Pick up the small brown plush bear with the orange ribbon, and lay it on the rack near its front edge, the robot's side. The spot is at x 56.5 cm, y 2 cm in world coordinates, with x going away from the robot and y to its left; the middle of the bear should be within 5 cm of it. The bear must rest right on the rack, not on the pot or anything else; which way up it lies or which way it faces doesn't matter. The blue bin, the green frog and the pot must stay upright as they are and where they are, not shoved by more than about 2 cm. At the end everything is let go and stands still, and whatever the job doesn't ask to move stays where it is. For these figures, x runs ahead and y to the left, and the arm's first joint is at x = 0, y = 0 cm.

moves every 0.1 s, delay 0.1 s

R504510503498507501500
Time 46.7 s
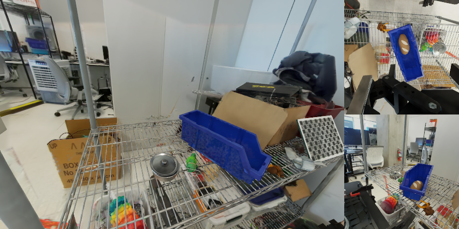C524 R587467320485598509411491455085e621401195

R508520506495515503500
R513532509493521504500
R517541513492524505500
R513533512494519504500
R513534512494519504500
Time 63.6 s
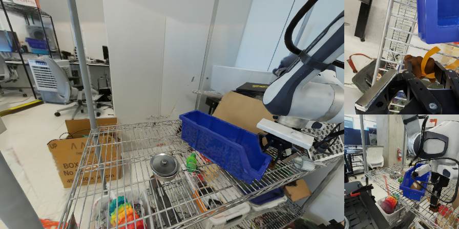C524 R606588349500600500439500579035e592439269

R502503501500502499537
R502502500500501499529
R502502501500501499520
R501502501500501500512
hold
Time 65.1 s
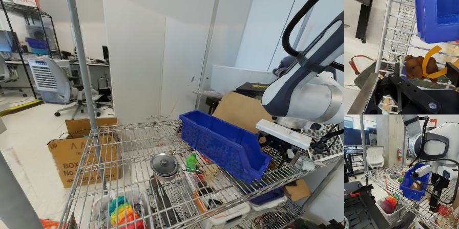C524 R606590349499600498441501581072e592440271

R503502503488500519500
R503503505487499521500
R500505505487499521500
R497506506492499515500
R495507506496498509500
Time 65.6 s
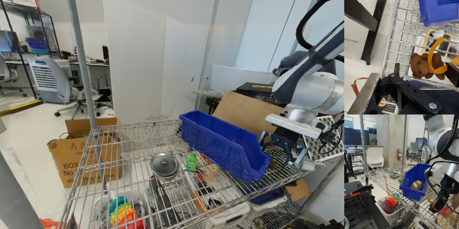C524 R608589348477595481443502582072e604443275

R493506505499498505500
R491504503500497503500
R492502502501498502500
R495501501
R497501501
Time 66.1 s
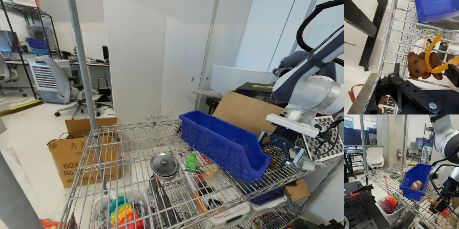C524 R607590349472594479443501582072e607446277

hold
hold
hold
hold
hold
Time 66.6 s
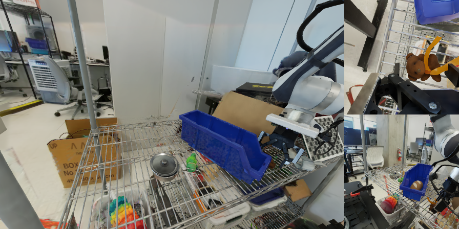C524 R607590349471593479442500581072e607446277

hold
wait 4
R501502501500500500492
R501504501500500500492
R501504501500500500471
R501503501500500500477
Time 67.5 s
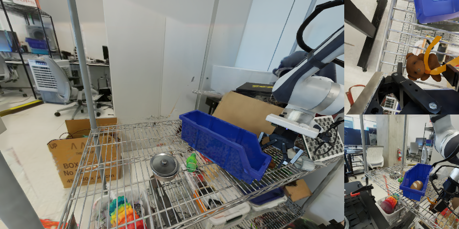C524 R607591349471593479442500581062e607446278

R501501501500500500480
R500500501500500500489
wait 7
R499495499
R499491499
R494489499499500501500
R490488498498500502500
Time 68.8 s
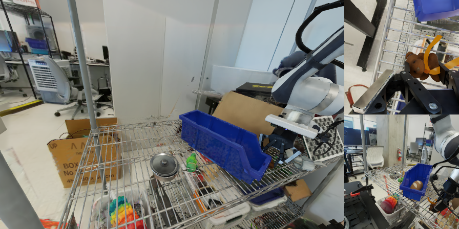C524 R607591350471594480442500581042e607447278

R488487497497500503500
R487487496496500504500
R488487496496501504500
R488488496496501503500
R489488496496501503500
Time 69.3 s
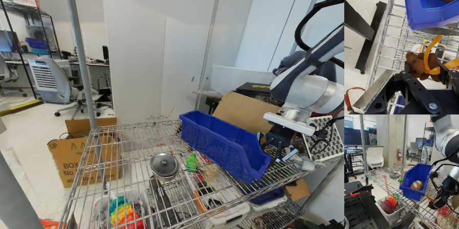C524 R603590350469592478441499581042e607447278

R491490496497502503500
R493491496497502502500
R496492496497502501500
R497492496497502501500
R497492496498502501500
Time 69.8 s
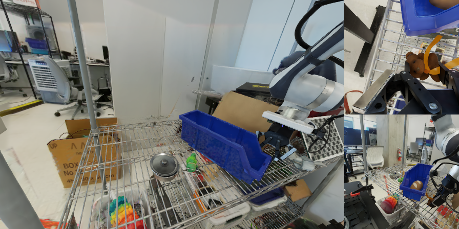C524 R601589350467591477441499580042e608447278

R498493496
R498493496
R498494497
R499495497
R499496498
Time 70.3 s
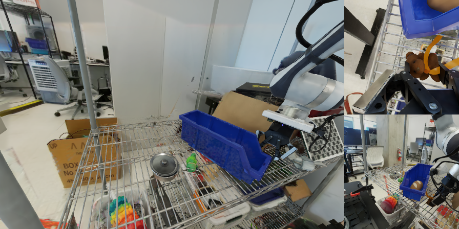C524 R601588350466591476442500581042e608447278

R500498497
R501500497
R501501497
R501501497
hold
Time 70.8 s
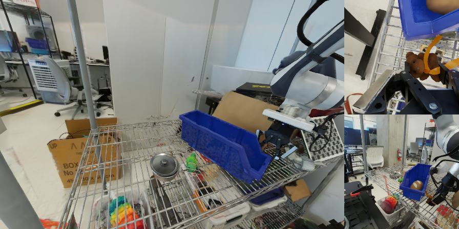C524 R601587349465591475442500582042e608446277

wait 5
R501501501
R501501501
hold
hold
hold
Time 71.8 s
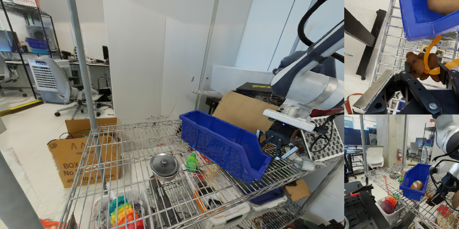C524 R601587349465591476442500582042e608446277

R490505503500498500500
R481509505499497500500
R473511503499496501500
R473512503498495501500
R478513503498495500500
